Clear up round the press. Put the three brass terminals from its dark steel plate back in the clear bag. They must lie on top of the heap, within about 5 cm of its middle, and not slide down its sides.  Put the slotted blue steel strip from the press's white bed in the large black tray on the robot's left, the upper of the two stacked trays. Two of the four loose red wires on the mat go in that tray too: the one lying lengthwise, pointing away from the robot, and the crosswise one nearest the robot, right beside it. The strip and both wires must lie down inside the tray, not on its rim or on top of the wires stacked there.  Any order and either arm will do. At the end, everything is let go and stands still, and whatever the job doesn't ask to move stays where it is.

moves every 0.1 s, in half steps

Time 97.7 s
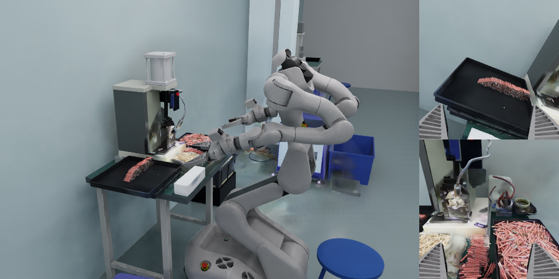C520 R527663761412537530533501594119e671619685 L482664644414538534522467592119e639619600

R498502501498502501500e499504503
R491508504494504500500e496518512
R478520504487508501500e491538527
R468532502483510500500e486556542
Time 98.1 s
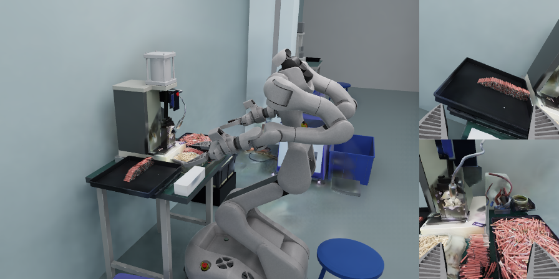C520 R525666762414539532538507592119e669624688 L482664644414538534522467592119e639619600

R460544492480508497500e480568553
R456552481480504493500e471576563
R453558469482500488500e462580573
R456560459486496482500e453580578
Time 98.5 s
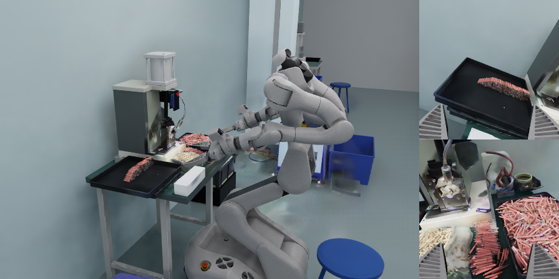C520 R517678757418550529542518589119e664638700 L482664644414538534522467592119e639619600

R462556457496490478500e446574581
R470548462504486477500e444564582
R478538472508484477500e444554578
R485528484514484480500e446544571
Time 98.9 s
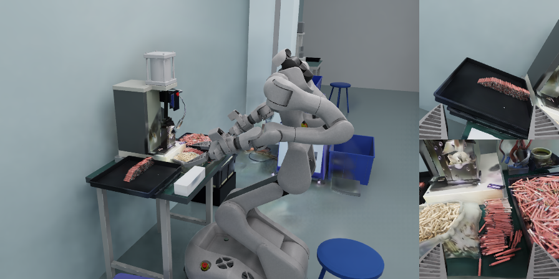C520 R513688750425563522536510593119e653650716 L482664644414538534522467592119e639619600

R491518493515486483500e455532561
R494512500513488489500e464520546
R495504504510492492500e477512528
R498502501505496496500e488506513
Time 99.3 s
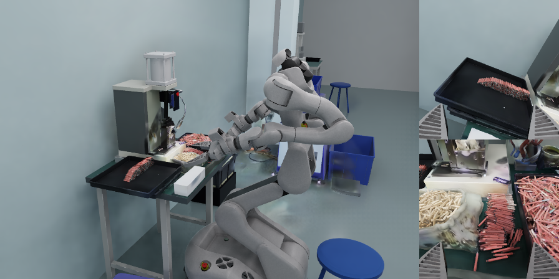C520 R512690749429567522530500595119e647654724 L482664644414538534522467592119e639619600

hold
hold
hold
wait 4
R506478498
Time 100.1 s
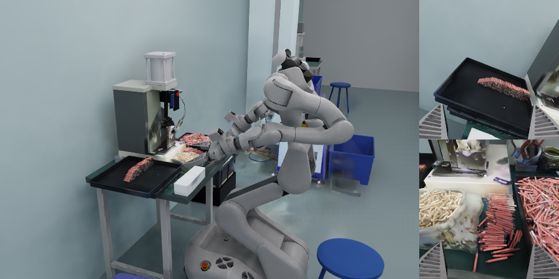C520 R513690749429567522529500596119e645655723 L482664644414538534522467592119e639619600

R511454496
R490498487499510496500
R468554474494518491500e440520446
R467574483494518490460e450514460
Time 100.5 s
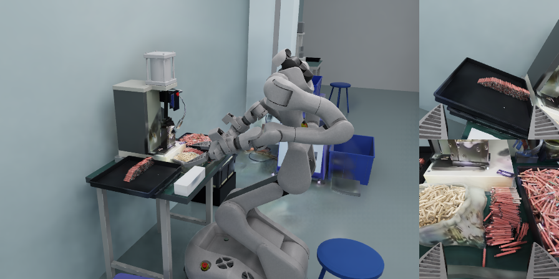C520 R511695744434571525536500593109e638658715 L482664644414538534522467592119e639619600

R473572496496516491460
R482560503497514493460
R488546507498510494460
R493528505499506496460
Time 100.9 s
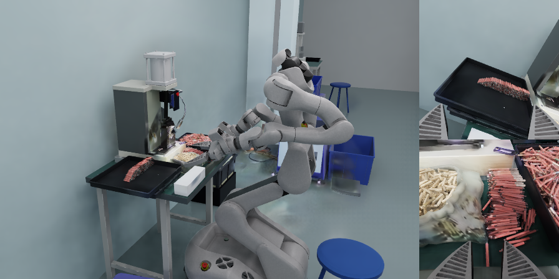C520 R508707744440575528543500590034e633659711 L482664644414538534522467592119e639619600

R495516504499506498475e490496469
R498506505500504500490e495496470
R500504494
hold
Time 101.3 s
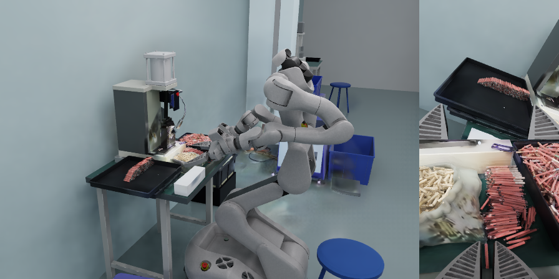C520 R507708745441575529544500590016e631658708 L482664644414538534522467592119e639619600

hold
hold
R498504501
R496506501
R494508502
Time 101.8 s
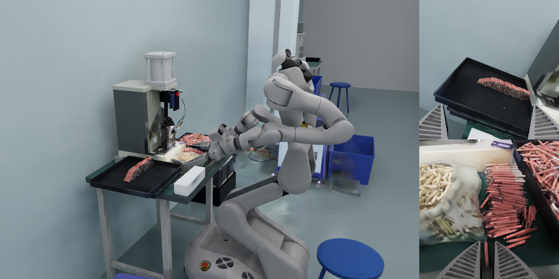C520 R507709745442576529544500590016e631658708 L482664644414538534522467592119e639619600

R494504502
R493502503e495498487
R492504501e494498485
R492508497
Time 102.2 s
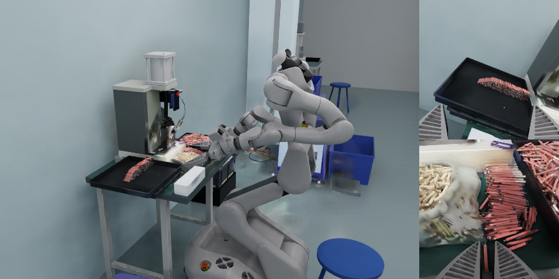C520 R506710745441575529544499590016e631658707 L482664644414538534522467592119e639619600

R494510500
R492506501
R494506500
R496504500
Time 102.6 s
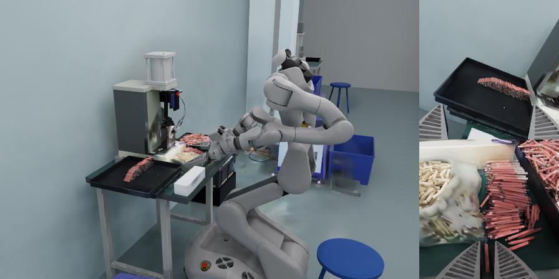C520 R505712745441576529544500590016e631659707 L482664644414538534522467592119e639619600

R496504501
R498506501
R498506501e503498492
R499504498e505496490
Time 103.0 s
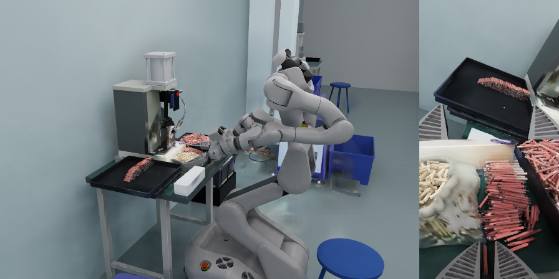C520 R505713746441575530545499590016e631658707 L482664644414538534522467592119e639619600

R502506493
R502506495
R503504497
R502504499
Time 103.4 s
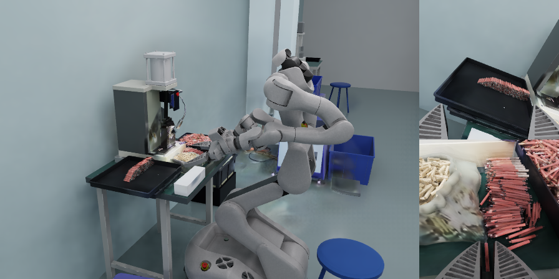C520 R505714745441575529544500590016e632658707 L482664644414538534522467592119e639619600

R502504499
R502504499
R501504497
R501504497
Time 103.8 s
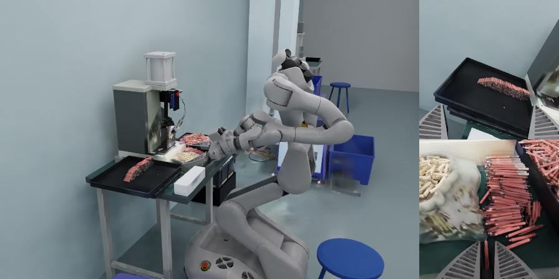C520 R506715745441575529545500590016e632658707 L482664644414538534522467592119e639619600

R501504497
R500500500
hold
hold
hold
R502502499
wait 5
R502502499500500500495
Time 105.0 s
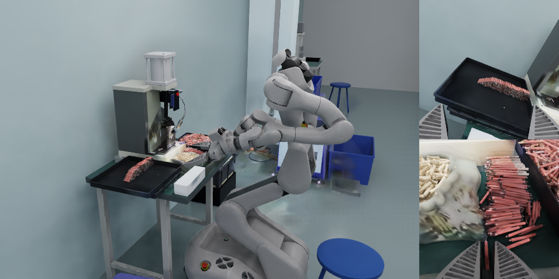C520 R506715745441575529545500590015e633658707 L482664644414538534522467592119e639619600

R502504499500500500495
R502502499500500500494
R502502499500500500495
R503502501500500500495
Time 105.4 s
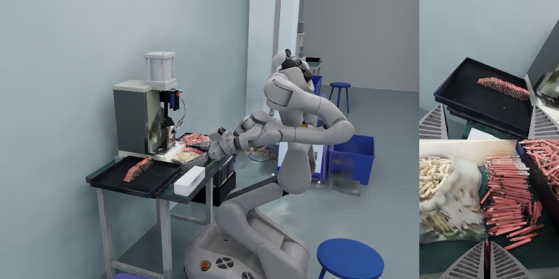C520 R505715745441575529544500590004e633658707 L482664644414538534522467592119e639619600

R503502501502500499495
R503502501
R503502501
R503502501
R503502501499500498506
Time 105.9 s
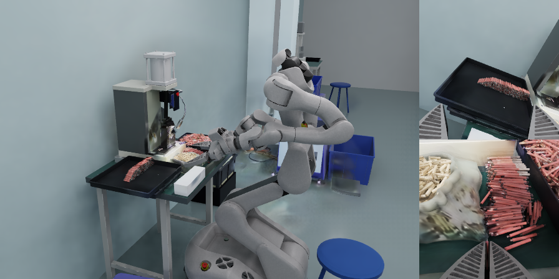C520 R505715745441575529544500590002e633658707 L482664644414538534522467592119e639619600

R495480504500500500509
R490458506501498502500
R481420501503486514500
R479394495507476523500
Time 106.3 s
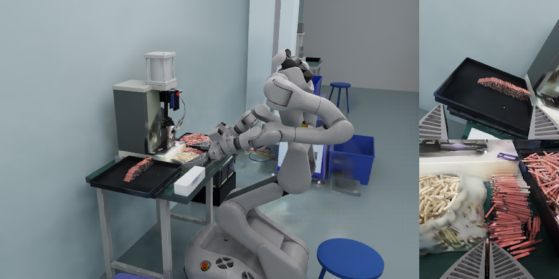C520 R503703745435571526538501592002e633658710 L482664644414538534522467592119e639619600

R460408464511470528500
R436426435512468530500
R424446420509462522500
R415458420507458517500
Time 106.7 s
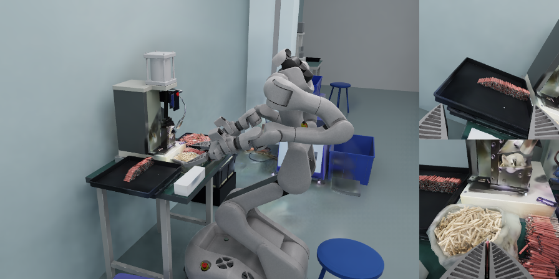C520 R490690730419557510513501599002e636658727 L482664644414538534522467592119e639619600

R407470416503452512500e425512605
R406480414502446506500e396508612
R402482420503444503500
R400484421503444503500
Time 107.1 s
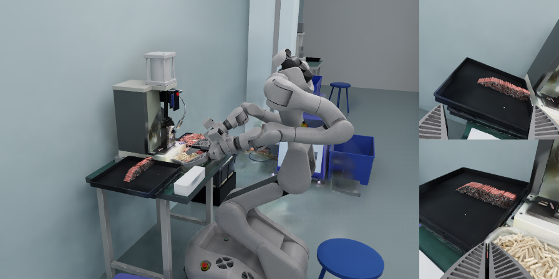C520 R473689709420555477473502596001e616658746 L482664644414538534522467592119e639619600

R405494432509450494500
R408498441512454487500
R413502448516460481500
R417506457520464479500
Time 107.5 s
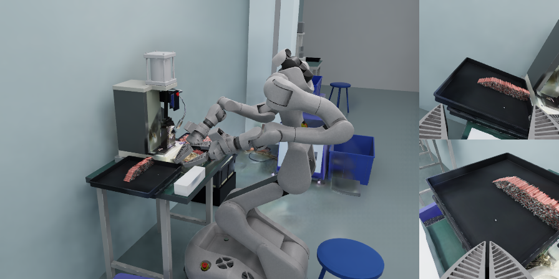C520 R460695693441568457443501582001e585651756 L482664644414538534522467592119e639619600

R430512469518472485500e355426514
R440514485513482490500e397436506
R460520492505492496500
R474524495
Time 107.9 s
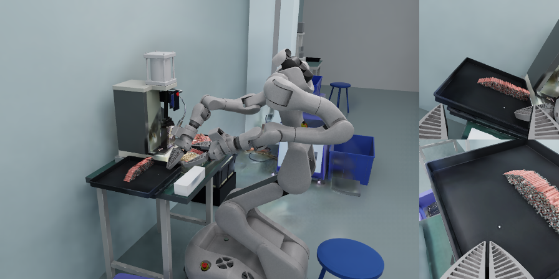C520 R452702690451576457434500575001e567642757 L482664644414538534522467592119e639619600

R490524495
R498518494
R499508496
R500502496
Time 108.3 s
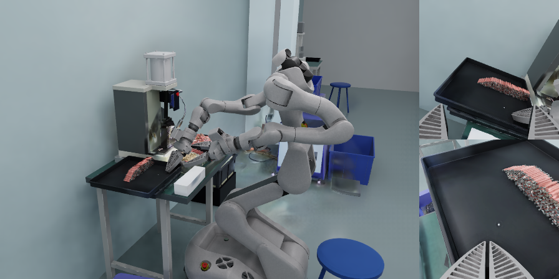C520 R451705690451575456434500575001e567643756 L482664644414538534522467592119e639619600

R499500496
hold
R499482498497504508500
R499466498492510514500
R509456505488516520500
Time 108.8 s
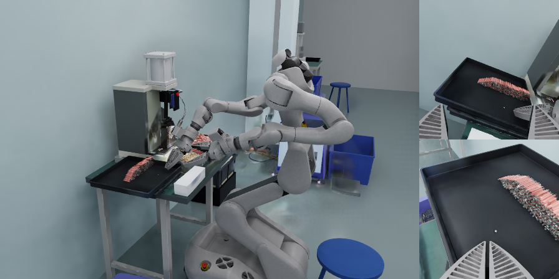C520 R450699690443570457438498578001e573645757 L482664644414538534522467592119e639619600

R520452507483520524500
R532470511484518519524
R539490513488514513524
R534490517491512514513
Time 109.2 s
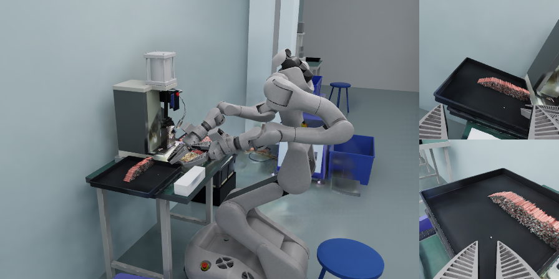C520 R455692693429557458448497585023e591652758 L482664644414538534522467592119e639619600

R533488517489514515500
R533492524489514515500
R538496526491514514500
R539496528491514514500
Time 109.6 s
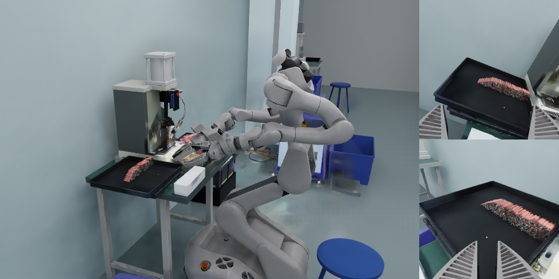C520 R461689697419545462456499590024e607654758 L482664644414538534522467592119e639619600

R540496525490514513500
R538496526496514500500
R535498523502514489500
R531494520504514483500
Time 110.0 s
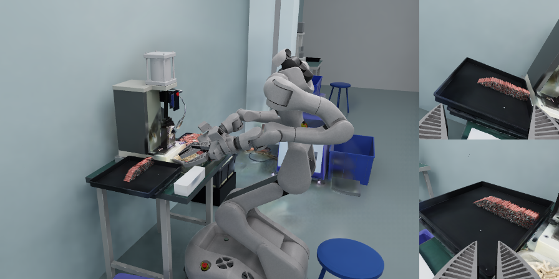C520 R468688702417546469466501594024e617655757 L482664644414538534522467592119e639619600

R529492519504514483500
R526490518504514483500
R526490516502514484500
R525488514503512486500
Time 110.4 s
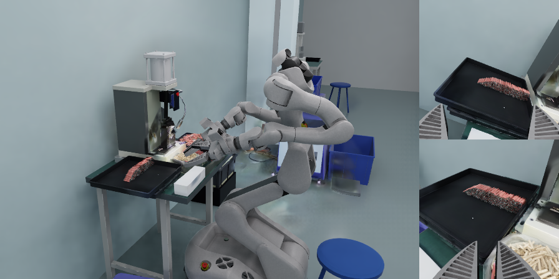C520 R474687707420557479476501597024e613657752 L482664644414538534522467592119e639619600

R525490514503512486500
R513490506502508493500
R510494503501508491500e473504487
R515498511502510489500e465506482
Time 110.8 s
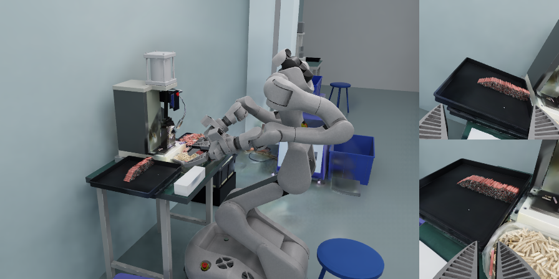C520 R478687709424564486483502598024e609660746 L482664644414538534522467592119e639619600

R508494516505510490500
R506496510502508493500
R501498502500506496500e478500498
R501506504502506493500e479496512
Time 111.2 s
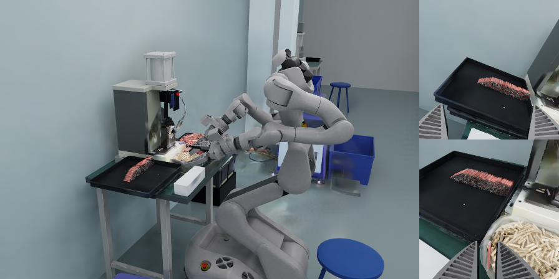C520 R480687710428569490488501599024e604661740 L482664644414538534522467592119e639619600

R498506511504506494500
R497504508502504495500
R500506500500504496500
R501508502500506496500
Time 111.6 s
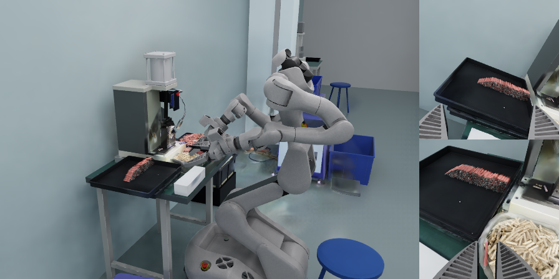C520 R479689711429570493491500600024e601662735 L482664644414538534522467592119e639619600

R501506502500504496500
hold
R500500504
R500500504
